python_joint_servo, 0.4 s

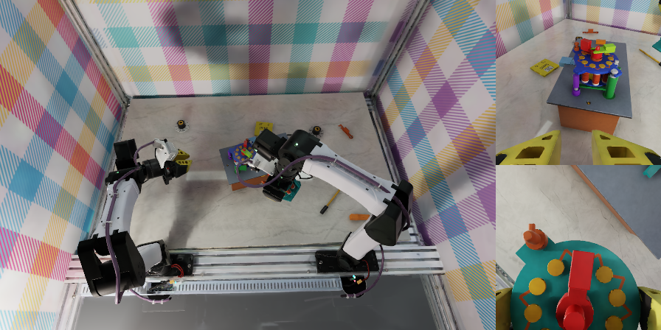R joints 51 91 91 -82 7 -10, 207 -82 204, 18 3 -98, 86 -49 15, 84. L joints 12 67 44 -25 67 46, 288 209 212, 44 -84 -31, -88 -47 1, 20. Camera -162 21 959, 49 -1 -87, -2 -100 -1
right.servo_j([0.899, 1.588, 1.590, -1.427, 0.128, -0.176])
right.gripper.move(0.084)
left.servo_j([0.209, 1.169, 0.765, -0.438, 1.162, 0.803])
left.gripper.move(0.020)

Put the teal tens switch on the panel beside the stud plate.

right.servo_j([0.769, 1.603, 1.686, -1.292, 0.144, 0.045])
right.gripper.move(0.042)
left.gripper.move(0.019)
